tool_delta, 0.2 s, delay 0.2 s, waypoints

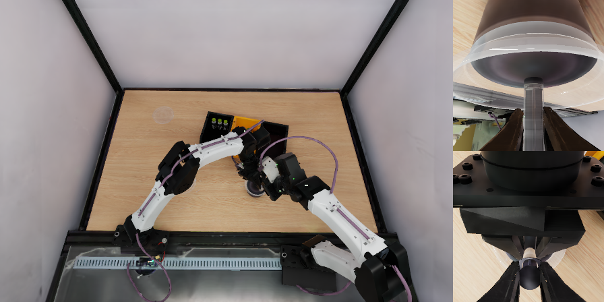R 145 839 341, -36 84 40, 74 -1 67, 16. L 133 893 356, 41 79 -47, 76 -1 65, 15. Camera 968, 0 87 49, 100 0 0

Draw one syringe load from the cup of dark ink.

R504499495501502499484 L505499500501503500485
